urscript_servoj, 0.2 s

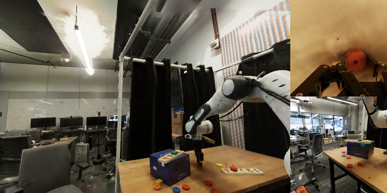R joints -31 32 15 -100 -10 131 -72, 634 -206 17, 0 0 -100, -86 51 0, 36. Camera -57 508 389, 90 -40 15, -40 -92 -5
servoj([-0.5420, 0.5619, 0.2542, -1.7435, -0.1698, 2.2915, -1.2598])
rq_move(145)

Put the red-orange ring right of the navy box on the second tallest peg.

servoj([-0.5704, 0.4836, 0.2627, -1.7784, -0.1432, 2.2468, -1.2938])
rq_move(255)
